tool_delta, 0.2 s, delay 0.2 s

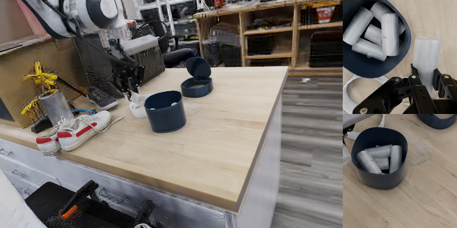R -186 282 696, 1 100 -4, -73 -2 -68, 23. Camera 423, -10 47 88, 98 20 0

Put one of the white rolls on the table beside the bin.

R471559505502497501477
